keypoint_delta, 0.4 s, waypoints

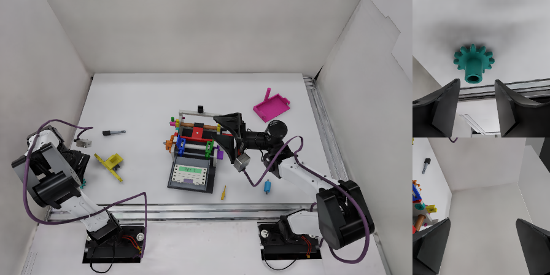R 30 669 444, -100 -4 4, 5 -100 8, 86. L -506 901 364, 1 100 -3, 98 -1 -17, 47. Camera 946, 0 85 53, 100 0 0

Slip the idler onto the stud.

R500500500500504500500495501 L498521503504501503496500506
